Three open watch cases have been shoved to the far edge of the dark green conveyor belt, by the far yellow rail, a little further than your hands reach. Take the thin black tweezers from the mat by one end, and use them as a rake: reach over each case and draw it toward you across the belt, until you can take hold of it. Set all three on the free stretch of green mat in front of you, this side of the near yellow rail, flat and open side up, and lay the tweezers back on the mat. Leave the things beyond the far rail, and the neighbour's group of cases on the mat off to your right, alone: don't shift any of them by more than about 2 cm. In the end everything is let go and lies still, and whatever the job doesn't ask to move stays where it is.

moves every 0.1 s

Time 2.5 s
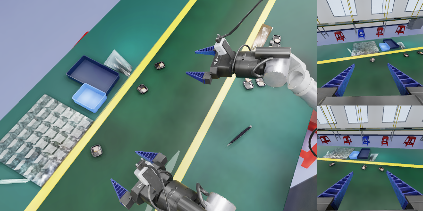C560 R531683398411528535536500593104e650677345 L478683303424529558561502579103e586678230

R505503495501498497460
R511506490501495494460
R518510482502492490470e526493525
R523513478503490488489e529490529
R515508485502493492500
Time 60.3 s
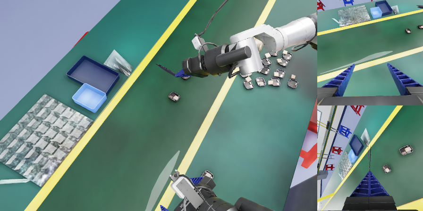C560 R519697391432567529573560532001e630635392 L514694286449571549570500572103e544618191

R528506484507490497499
R532507482507489497499
R530505482506490497499
R531506482507490497499e524502504
R531505481508489497499e525503503
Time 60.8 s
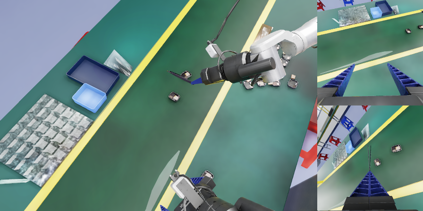C560 R535699384431567526569550553001e641634395 L514694286449571549570500572103e544618191

R532506482506490497499
R531505483507489498499
R533508482508489497499
R532509481507489497499
R531509481507489498499
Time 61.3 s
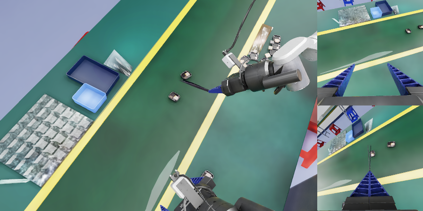C560 R550702377429566523559539571001e652632397 L514694286449571549570500572103e544618191

R532510482507489497499
R532511481506490497499
R531511483507490498499e522504496
R533513482507489497499e524505495
R532512483507490497499
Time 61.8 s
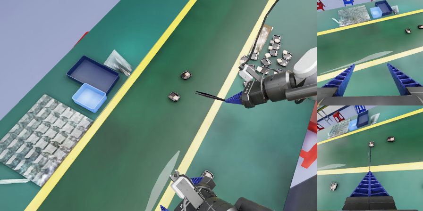C560 R566707370427566519545525585001e663632395 L514694286449571549570500572103e544618191

R530512483507490498499
R532515482507490498499
R532515483507490498499
R532515482507490497499
R533515483507490497499
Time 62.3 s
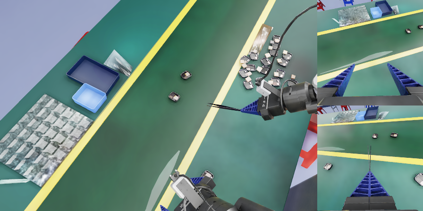C560 R581713363426565516529511595001e672633393 L514694286449571549570500572103e544618191

R532515483507491497499
R529521485506492497499
R524524486505493498499
R521524490504494498499
R512522494501497499499
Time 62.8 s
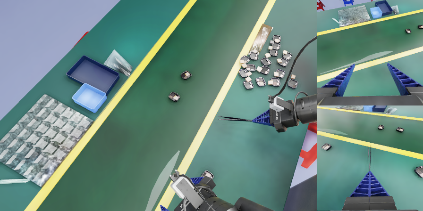C560 R593723357426565513517500598001e678636389 L514694286449571549570500572103e544618191

R504520498e506512491
R501517498e504512492
R501513499
R500511499
R501507499
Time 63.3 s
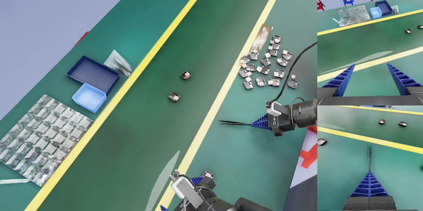C560 R593730357426566513517500599001e679641386 L514694286449571549570500572103e544618191

R501506499
R501507498
R501509498
R501509498
R501507498
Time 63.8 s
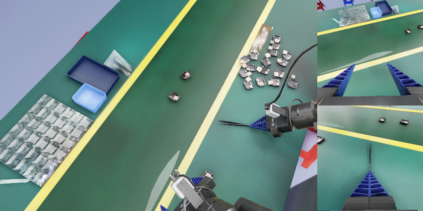C560 R593733357425565513517500599001e679642385 L514694286449571549570500572103e544618191

R501504498500499499525
R502502498500499499525
R500501498500500500517
hold
hold
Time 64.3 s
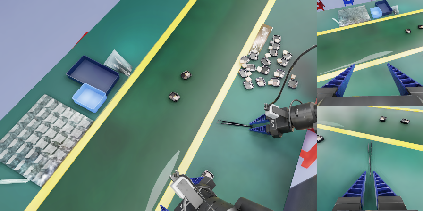C560 R593734357426566513517500599024e679643385 L514694286449571549570500572103e544618191

hold
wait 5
R500487500
R500474500
R487470512499504499540
R473470526498508498540
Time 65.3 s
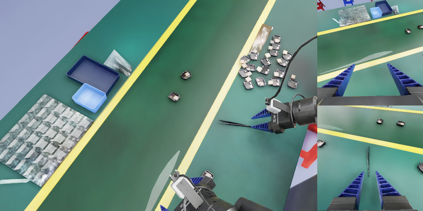C560 R592726360429568516522500598048e678638388 L514694286449571549570500572103e544618191

R466477530499508499531
R468486527499507499512
R471492526499507499500
R479494519500505500500
R480495519500505499500
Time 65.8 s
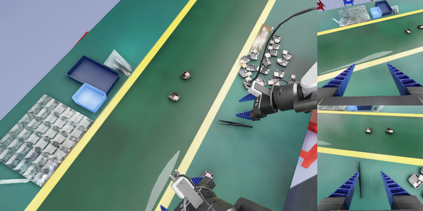C560 R579722372434571522534502594068e668636393 L514694286449571549570500572103e544618191

R477496523499507498500
R470492529500508499500e483503503
R480494519500505500500e491504500
R480495520499505500500
R478498523499507498500
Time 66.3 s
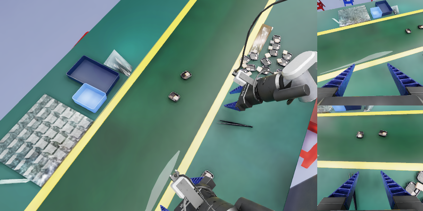C560 R569721383439574528545502589068e661637394 L514694286449571549570500572103e544618191

R470495529500508499500
R480497518500505500500
R481497520500506500500
R478500523499508499500
R471497529500508499500
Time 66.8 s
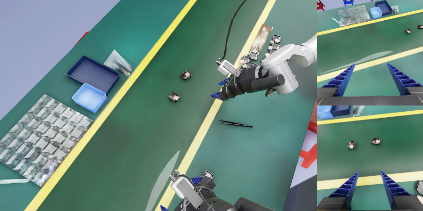C560 R558721394445576535556502583068e650639394 L514694286449571549570500572103e544618191

R481498519500505499500
R481498520500506500500e485508495
R478502523500508499500e479511493
R473501528500509499500
R481499519500505500500
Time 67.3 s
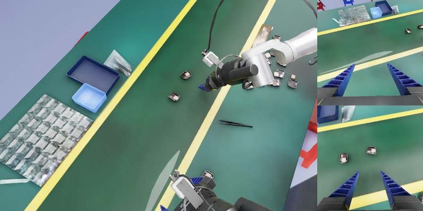C560 R548722405452577541565501576068e639642391 L514694286449571549570500572103e544618191

R482499519500506500500
R481502520499507499500
R479499520500506500500
R484499518500505500500
R488500511500504500500
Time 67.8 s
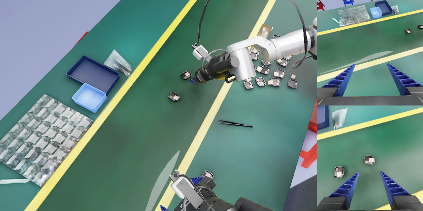C560 R541724413457578545573500569068e630643388 L514694286449571549570500572103e544618191

R489498510500503500500
R490499508500502500500
R491498508500502500500
R493499506499502500500
R493498506500502500500
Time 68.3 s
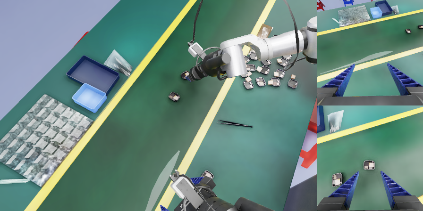C560 R537724417460579546575500566068e625643386 L514694286449571549570500572103e544618191

R493498506500502500500
R492498505
R494498504500501501500
R496498502
R497498500
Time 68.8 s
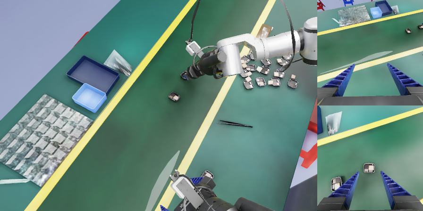C560 R536724419461579547577499564068e622643384 L514694286449571549570500572103e544618191

R498498500
R497498500
R498498500
R498498500
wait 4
R497506503500501500500
R495513506
R498510504
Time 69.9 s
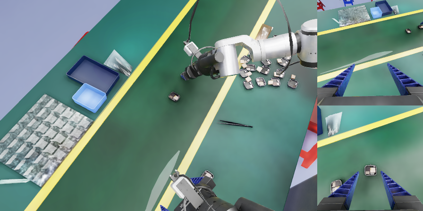C560 R533726420460579547577500564068e620644383 L514694286449571549570500572103e544618191

R500510504
R498511503
R499512502500501499500
R500510503
R500507501
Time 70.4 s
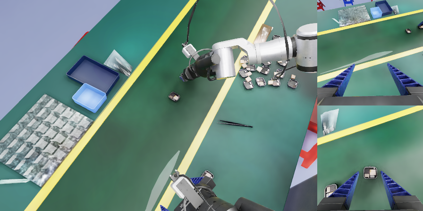C560 R532731422461579548577500563068e617645380 L514694286449571549570500572103e544618191

R502507501
R501508500
R501509500
R501508500
R501505500500500499460
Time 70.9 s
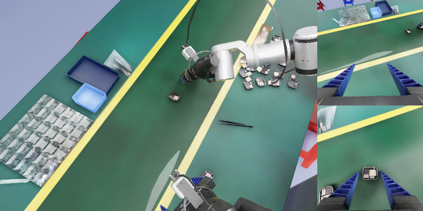C560 R532734422461579548578500563062e615646378 L514694286449571549570500572103e544618191

R501502500500500499460
R501501499500500500460
R501501499500500500460
R502502499500500500460
R503503500500501499460
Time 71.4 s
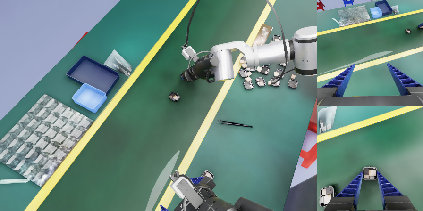C560 R532734422461579548578500563044e615646378 L514694286449571549570500572103e544618191

R502502500
hold
hold
hold
R501489497
R501478495
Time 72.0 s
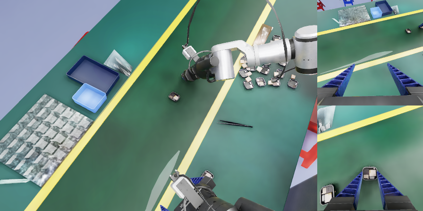C560 R533732421463579548578499562044e617646379 L514694286449571549570500572103e544618191

R502472480500496501490
R505472465499494501490
R506484459499492501490
R505493461500492501490
R508500463500493500490
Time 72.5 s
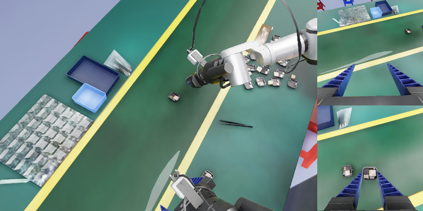C560 R537723405457579544571500570044e626644385 L514694286449571549570500572103e544618191

R507499464500493500490
R507499464500493500490
R507499464500493500490e510510497
R508499464500493500490e510511496
R507499463499493501490
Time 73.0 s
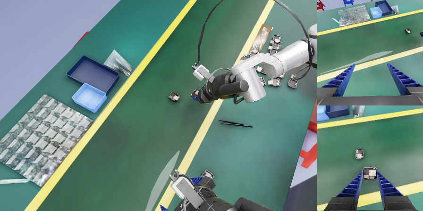C560 R541723387452579539562499578044e630648385 L514694286449571549570500572103e544618191

R506499464499493501490
R507500464500493500490
R507499463500492500490
R507499463499492500490
R508499464500493500490
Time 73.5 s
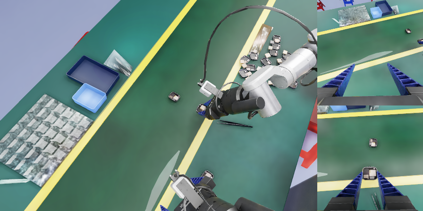C560 R545723369448579532552499586044e631651383 L514694286449571549570500572103e544618191

R507499463500493500490
R508500462499493500490
R507499464500493501490e502513489
R508500463500493500490e502514488
R508500463499493500490
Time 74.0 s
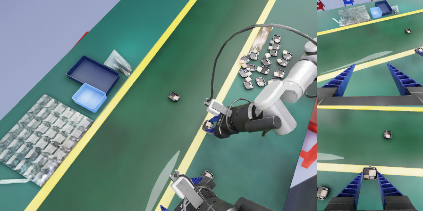C560 R549723350444579525541499591044e631657378 L514694286449571549570500572103e544618191

R507499465500493500490
R508499464500493500490
R507499463499493500490
R508502465500493500490
R507504467500494501490
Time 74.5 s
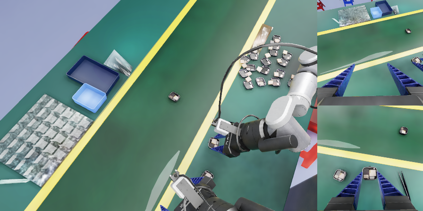C560 R553723333441579518529499596044e629661372 L514694286449571549570500572103e544618191

R507506470500495500490
R504503483
R502508492e505507493
R501513496500499500490e507507493
R502514494
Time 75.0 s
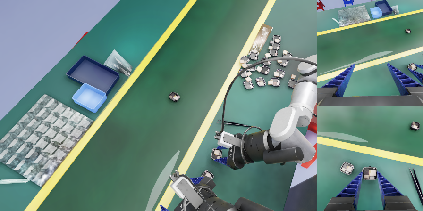C560 R555728325441579515525500597044e630664367 L514694286449571549570500572103e544618191

R500511497
R500509496
R500505498
R500505499
R500506500
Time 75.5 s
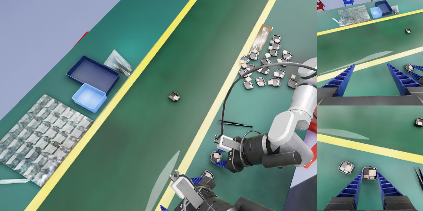C560 R555731324441579515525500597044e630666366 L514694286449571549570500572103e544618191

R500507500
R499507500
R499505500
R500502500500500500516
R500500500500500501516
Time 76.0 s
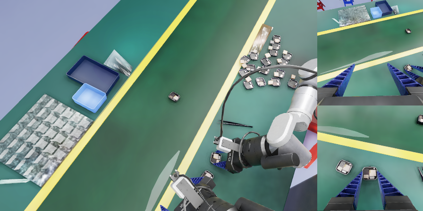C560 R555734324441579515525500597051e631666365 L514694286449571549570500572103e544618191

R500500500500500501514
hold
hold
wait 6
R499487500
R499474500
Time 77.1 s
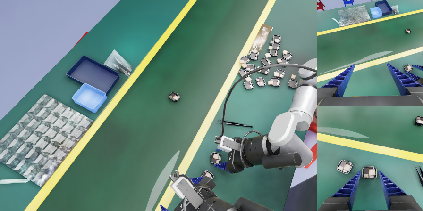C560 R555731324441579516525500597058e631666366 L514694286449571549570500572103e544618191

R492473511500502500511
R486479523500504500511
R484483529500504500507
R484488529500504500500
R483492531500504500500
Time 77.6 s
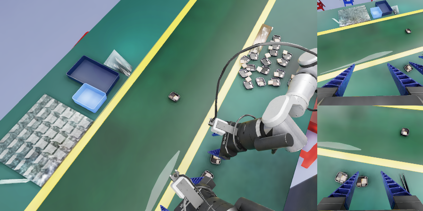C560 R549722335442579519531500595069e628661371 L514694286449571549570500572103e544618191

R483495533501505500500e501494507
R488496523501504500500e501498503
R490499521500504500500
R487499528500504500500
R483497536500505500500
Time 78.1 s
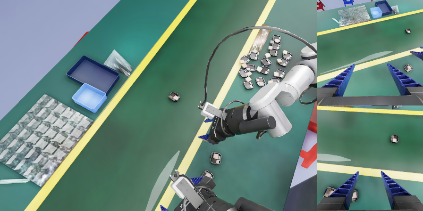C560 R542720349444579523538500592069e628658375 L514694286449571549570500572103e544618191

R488497523500503500500
R488499523501503500500
R486501527500504499500
R483500535501506500500
R488499523501504500500e497499499
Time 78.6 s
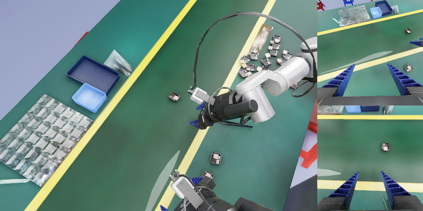C560 R535720363445579528545500589069e626655377 L514694286449571549570500572103e544618191

R489502522500503499500
R486504526499504500500
R484503535500506500500
R490502523500504500500
R489502521501503500500
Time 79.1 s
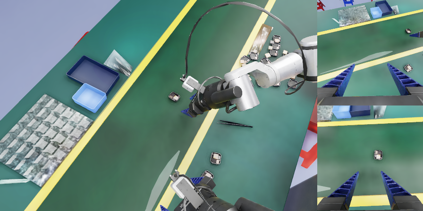C560 R529722375447579531551500586069e623654377 L514694286449571549570500572103e544618191

R487504522500503500500
R487503525500504500500
R490503520500504500500
R493502513
R494501510
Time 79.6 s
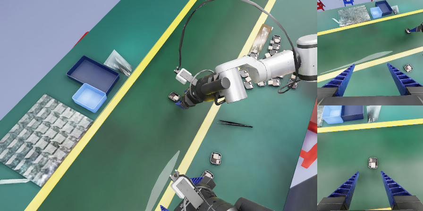C560 R524723385449579534555500584069e620652376 L514694286449571549570500572103e544618191

R495501509500501500500
R495500508
R495501506500501499500
R495501506500502500500
R495500506
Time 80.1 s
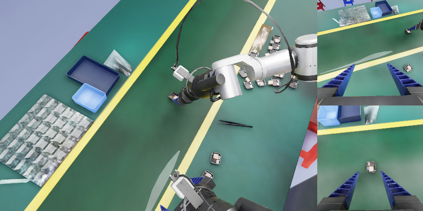C560 R522724389450579535557500582069e618651375 L514694286449571549570500572103e544618191

R496500507
R497500504
hold
hold
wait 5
R497506502500501500500
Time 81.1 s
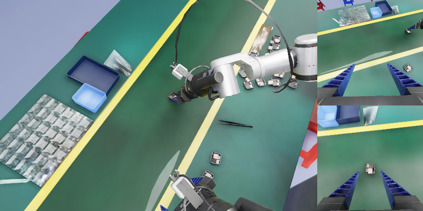C560 R521724390450579535557500582069e617651375 L514694286449571549570500572103e544618191

R494513505
R497510504
R499509504
R498510503501501499500
R499511503
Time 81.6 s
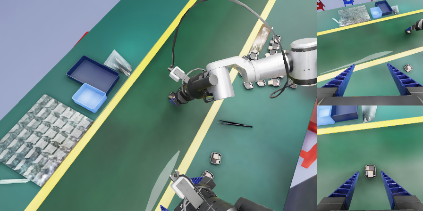C560 R519730391450579536559500581069e614652372 L514694286449571549570500572103e544618191

R498508503
R500506503
R500505501
R500507501
R501508501
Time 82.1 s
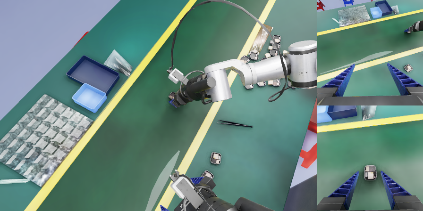C560 R518733392451579536559500581069e612652370 L514694286449571549570500572103e544618191

R501507501
R501504500500500500460
R501502500500500500460
R501501501500500500460
R502501501500500500463
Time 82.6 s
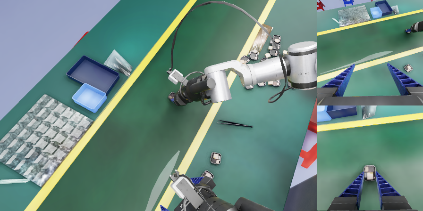C560 R518734392450579536559500581036e612652369 L514694286449571549570500572103e544618191

R502501501500500500464
R502501501500500500464
R501501501500500500464
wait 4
R503489499
R504478497
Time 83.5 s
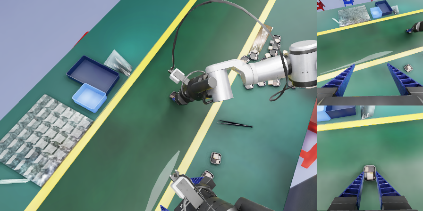C560 R520732392451579537559499581036e614652371 L514694286449571549570500572103e544618191

R511471482500497501490
R520471469500494501490
R524483466500493500490
R521493467499493501490
R522499469499493500490
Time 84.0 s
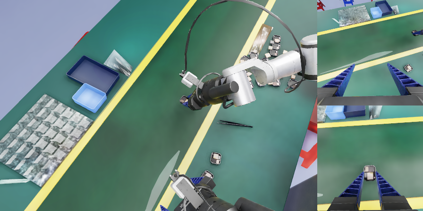C560 R530723379448579532552500586036e625654378 L514694286449571549570500572103e544618191

R514499482500496500490
R513498481500496501490e514508498
R519498476500494501490e518510499
R524500470500493500490
R513498482500496500490
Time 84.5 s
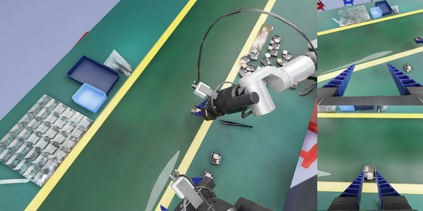C560 R540723369445579527544500590036e634657378 L514694286449571549570500572103e544618191

R513499480499496500490
R519498477500495500490
R524500470500493500490
R514499481500496500490
R514499481500496500490
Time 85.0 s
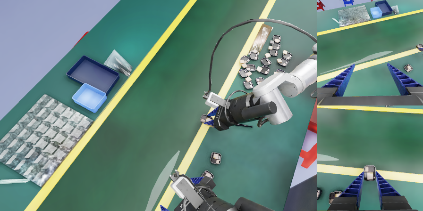C560 R548723359444579523537499593036e639659378 L514694286449571549570500572103e544618191

R518498476500494501490
R524500470499493500490
R515499482500496500490e512507495
R514501481500496500490e512508492
R517503477499496501490
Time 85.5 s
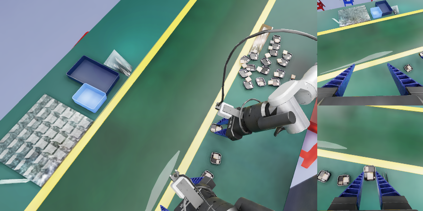C560 R558723348441579519529499596036e645661376 L514694286449571549570500572103e544618191

R520504474499495500490
R512502484500497500490
R506507491
R504512492
R505514493499499500490
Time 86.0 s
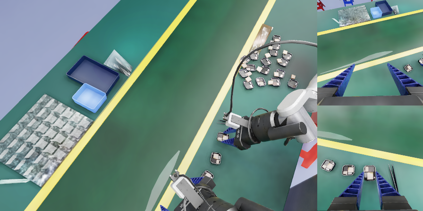C560 R563727341441579516526500597036e649664374 L514694286449571549570500572103e544618191

R504511494
R503509497
R502506497
R500505498
R499506498
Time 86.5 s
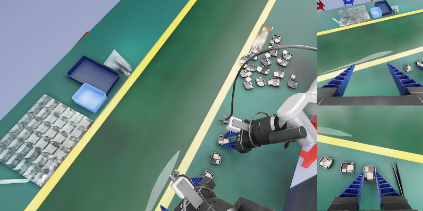C560 R564731340441579516526500597036e651665373 L514694286449571549570500572103e544618191

R499507499
R500507499
R500505499
R500502498500499500524
R499500499500499500524
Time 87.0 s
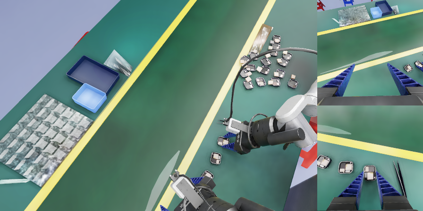C560 R564734340441579515525500597047e651665372 L514694286449571549570500572103e544618191

R499500499500499500521
R499500500500500500505
hold
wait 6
R500488500
R500476500
